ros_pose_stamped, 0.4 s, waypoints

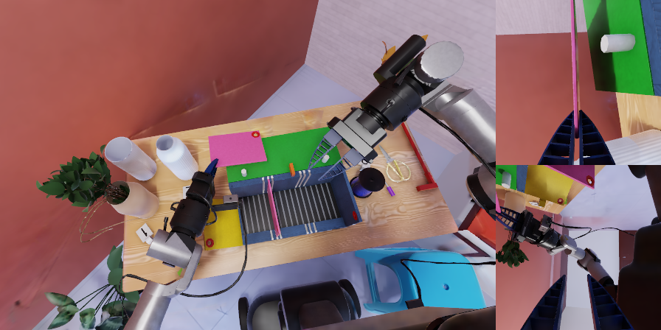R 354 -25 388, -41 78 -47, -87 -49 -5, 29. L 495 222 221, 87 -43 -25, -22 11 -97, 5. Camera 199 138 895, 37 -2 -93, -19 -98 -5
right_pose: {position: {x: 0.3542, y: -0.0247, z: 0.3878}, orientation: {x: -0.745, y: 0.422, z: 0.435, w: 0.278}}
right_gripper: {position: 0.0289}
left_pose: {position: {x: 0.4955, y: 0.2221, z: 0.2212}, orientation: {x: -0.416, y: 0.671, z: -0.521, w: 0.325}}
left_gripper: {position: 0.0049}

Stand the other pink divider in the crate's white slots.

right_pose: {position: {x: 0.3542, y: -0.0247, z: 0.3877}, orientation: {x: -0.745, y: 0.421, z: 0.435, w: 0.278}}
right_gripper: {position: 0.0303}
left_pose: {position: {x: 0.4416, y: 0.1898, z: 0.2374}, orientation: {x: -0.454, y: 0.582, z: -0.651, w: 0.178}}
left_gripper: {position: 0.0000}
